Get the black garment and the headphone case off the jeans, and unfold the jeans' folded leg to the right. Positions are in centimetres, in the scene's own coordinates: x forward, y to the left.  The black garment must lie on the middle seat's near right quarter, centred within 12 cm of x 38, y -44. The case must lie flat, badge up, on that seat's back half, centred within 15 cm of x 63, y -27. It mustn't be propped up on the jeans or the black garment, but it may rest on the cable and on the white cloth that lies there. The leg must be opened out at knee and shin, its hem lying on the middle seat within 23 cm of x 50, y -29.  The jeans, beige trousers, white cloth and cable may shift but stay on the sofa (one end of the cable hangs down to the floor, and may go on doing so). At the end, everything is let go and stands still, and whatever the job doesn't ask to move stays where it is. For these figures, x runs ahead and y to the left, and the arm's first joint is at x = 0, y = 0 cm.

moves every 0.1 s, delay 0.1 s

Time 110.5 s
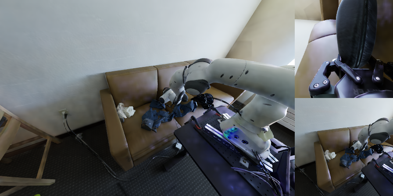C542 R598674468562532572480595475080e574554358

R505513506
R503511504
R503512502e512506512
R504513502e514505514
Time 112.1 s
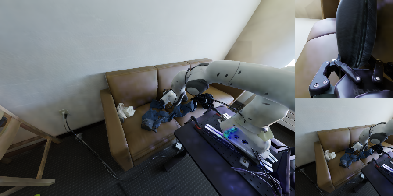C542 R599679472561528574483596477080e581560365

R505510496498502503490
R505509496498502503490
R505509496498501503490
R506509496498501503490
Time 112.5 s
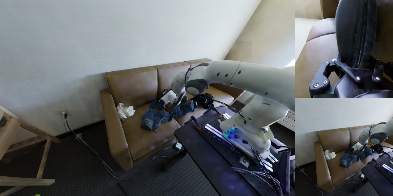C542 R599679472561529574483596477080e581560365

R506509496498501502490
R506509496498501502490
R506509496498501502490
R506509496498501502490
R506509496498501502490
R506508496498501502490
R505508496498501502514
R505508496498501502510
R505508496498501502510
R503505497
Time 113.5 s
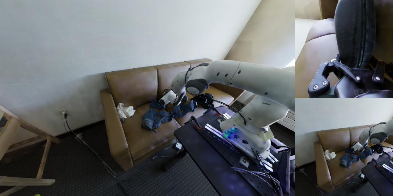C542 R601682471562531572480595476090e582560366

R499497500
R495493502
R494492502
R494492502
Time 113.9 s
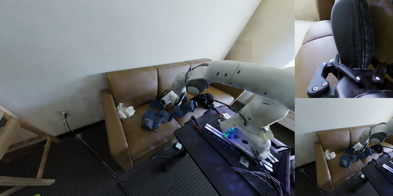C542 R602683471562533572479595475090e582561366

R494492502
R495493501
R497495500
R494493495
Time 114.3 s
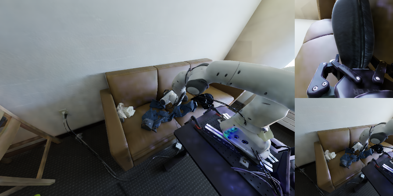C542 R600682471561531573480595476090e582560366

R491491491
R488488488
R486486484
R486483480497502501500
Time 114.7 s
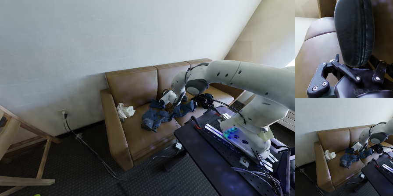C542 R596680471559531575481595476090e580558364

R488480476495503503500e489458502
R490476472491502506500e490443505
R491472471488501508500
R492465469486500510500
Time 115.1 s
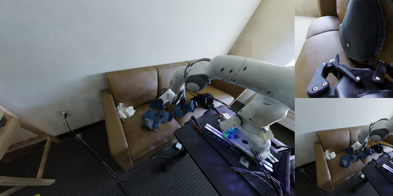C542 R590673467558535574479594473090e576548363

R493461466485499511500
R496451463485498511500
R499443460486498510500
R501437458486498510500
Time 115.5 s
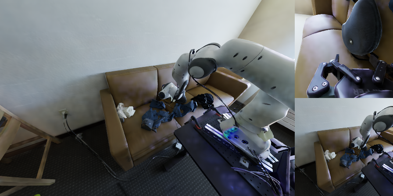C542 R586660462553547570472588462090e576527363

R503433458486497510500
R504431459486497509500
R505430460486496509500
R505450468489497506500
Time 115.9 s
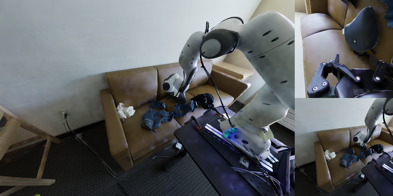C542 R585641453547558566466581452090e580504359

R504470477492498504500
R504488485495498502500
R502500491497499502500
R501505495497499501500
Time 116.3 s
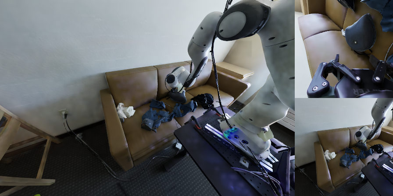C542 R586632448545563564464578448090e585491356

R499504498
R498502500
R499501502
R500500502
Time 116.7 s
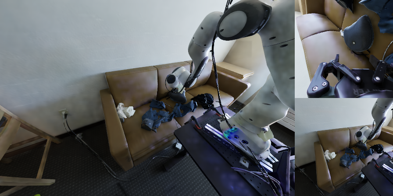C542 R586633447544564563464577447090e585491355

R500500503
R501500503
R500500502
R499499502
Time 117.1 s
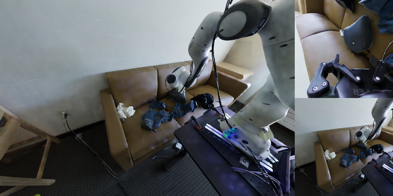C542 R587633447544565563464576446090e585491356

R498499502
R498499501
R498500501
hold
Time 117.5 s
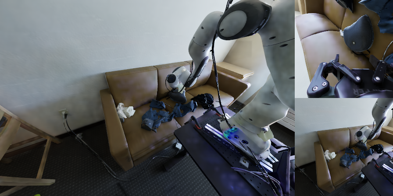C542 R587633448544565563464576446090e586491356

hold
hold
hold
hold
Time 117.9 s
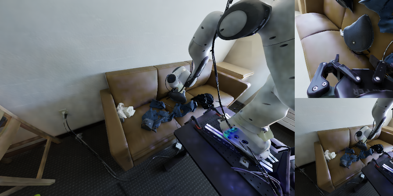C542 R586633448543565563464576446090e586491356

hold
hold
hold
hold
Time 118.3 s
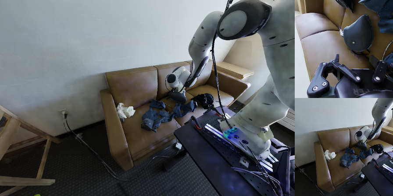C542 R586633448543565563464576446090e586491356

hold
hold
hold
hold
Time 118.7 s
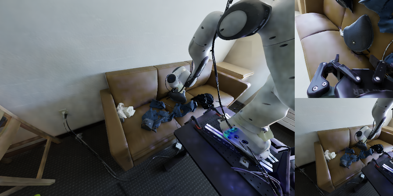C542 R586633448543565563464576446090e586491356

done
